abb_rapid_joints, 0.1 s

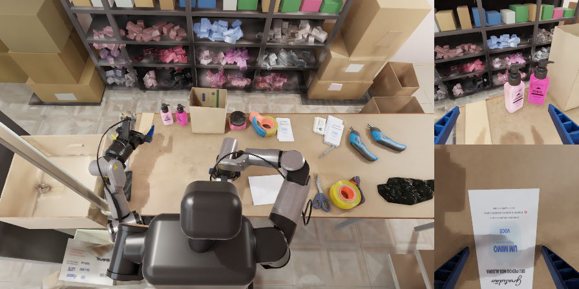R joints -94 -49 90 -103 90 -71 -10, 358 -83 17, 0 0 -100, 8 100 0, 86. L joints -22 20 30 -115 -129 -67 -65, 539 304 212, 93 -28 -24, -29 -96 -1, 101. Camera -91 -36 1176, 48 -1 -88, 2 -100 2
T_ROB_R: MoveAbsJ [-94.3,-49.5,90.0,-102.5,89.8,-70.9,-9.9], vmax, fine, tool0;
T_ROB_R: g_MoveTo 85.9;
T_ROB_L: MoveAbsJ [-22.4,20.3,30.0,-115.3,-129.4,-67.0,-65.0], vmax, fine, tool0;
T_ROB_L: g_MoveTo 101.0;

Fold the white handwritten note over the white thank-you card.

T_ROB_R: MoveAbsJ [-94.3,-48.7,90.4,-101.6,90.0,-70.9,-9.6], vmax, fine, tool0;
T_ROB_R: g_MoveTo 86.6;
